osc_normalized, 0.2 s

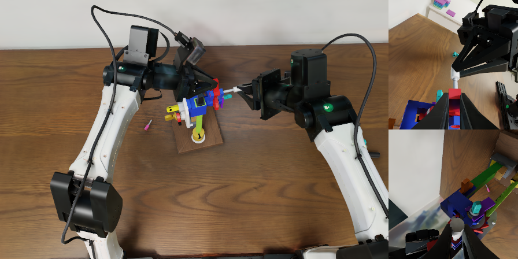R 410 -86 297, 52 61 -60, -66 -15 -73, 11. L 417 -11 318, 4 -95 -32, -89 -18 41, 10. Camera 50 42 932, 38 -1 -93, -3 -100 0

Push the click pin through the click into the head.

[0.000, 0.000, 0.000, 0.000, 0.000, 0.000, 1.00, -0.002, 0.000, 0.001, 0.000, 0.000, 0.000, 1.00]
